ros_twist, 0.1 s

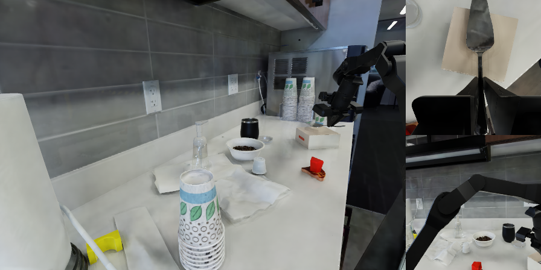R 306 -402 108, 30 -16 -94, -50 -86 -2, 6. Camera 48 534 342, 71 -64 -29, -68 -74 -5

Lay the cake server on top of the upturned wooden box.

twist: {linear: {x: 0.003, y: 0.009, z: -0.001}, angular: {x: 0.00, y: 0.00, z: 0.00}}
gripper: {position: 0.000}
